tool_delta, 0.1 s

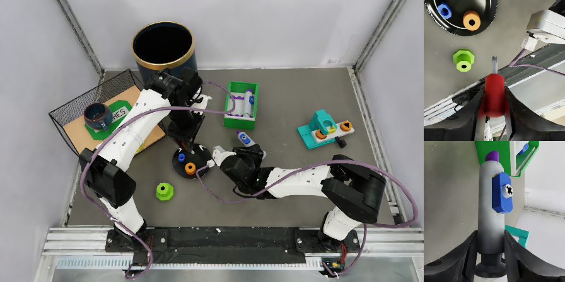R 117 867 442, 1 44 90, 21 -88 42, 32. L -97 743 397, 20 98 1, 86 -18 -47, 22. Camera 965, -3 87 48, 100 3 0

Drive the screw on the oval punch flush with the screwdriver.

R500500500500500500468 L519514493495501469478
